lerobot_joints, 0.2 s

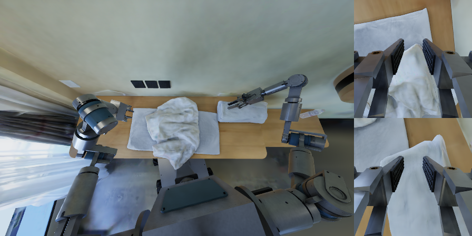R joints 147 -40 -105 -61 77 115 -56, 474 -456 131, 10 49 -87, 84 -50 -19, 31. L joints -148 -86 135 -104 -39 130 -125, 513 257 267, 26 5 -97, 87 -45 21, 31. Camera 246 20 874, 28 -6 -96, -21 -98 0
{"right_j1.pos": 147.1, "right_j2.pos": -40.5, "right_j3.pos": -104.6, "right_j4.pos": -61.4, "right_j5.pos": 76.7, "right_j6.pos": 114.5, "right_j7.pos": -56.0, "right_grip.pos": 33, "left_j1.pos": -148.1, "left_j2.pos": -86.2, "left_j3.pos": 135.1, "left_j4.pos": -104.2, "left_j5.pos": -39.3, "left_j6.pos": 130.3, "left_j7.pos": -124.7, "left_grip.pos": 33}

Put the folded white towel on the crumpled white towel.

{"right_j1.pos": 147.3, "right_j2.pos": -40.7, "right_j3.pos": -104.8, "right_j4.pos": -60.9, "right_j5.pos": 76.6, "right_j6.pos": 114.5, "right_j7.pos": -56.5, "right_grip.pos": 32, "left_j1.pos": -148.1, "left_j2.pos": -86.1, "left_j3.pos": 135.1, "left_j4.pos": -104.2, "left_j5.pos": -39.3, "left_j6.pos": 130.3, "left_j7.pos": -124.7, "left_grip.pos": 32}
